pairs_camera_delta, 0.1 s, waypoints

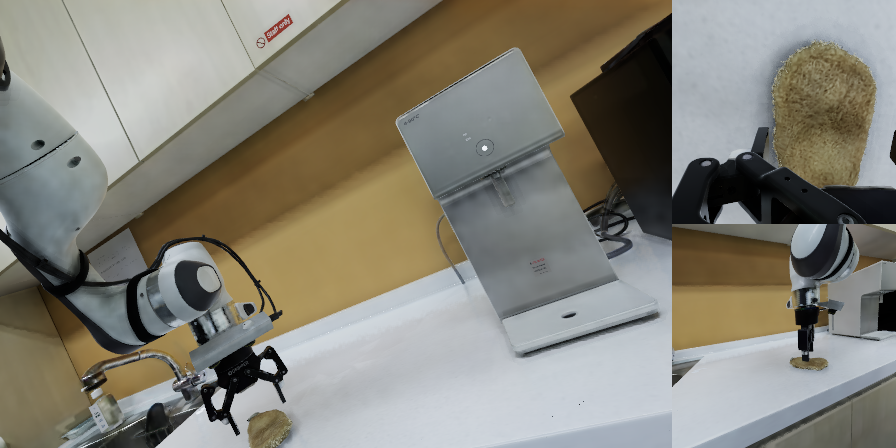R -135 355 610, 44 90 -3, -82 39 -42, 88. Camera 271, -45 -89 3

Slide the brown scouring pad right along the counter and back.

position x=+7 y=+14 z=+3 rotation rx=+0.3 ry=+1.7 rz=+0.1
